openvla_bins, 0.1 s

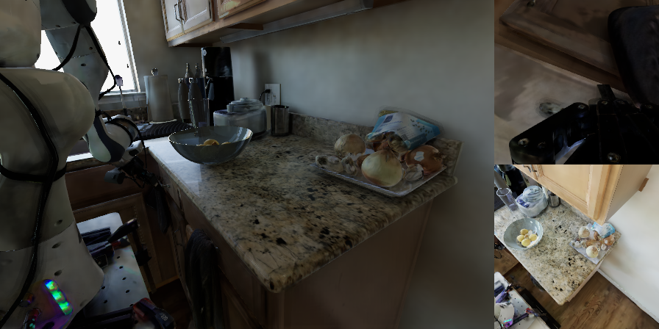R -372 95 1000, 50 67 55, -74 0 67, 0. Camera 305, -4 -93 -37

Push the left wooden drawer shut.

128 128 128 128 128 128 0
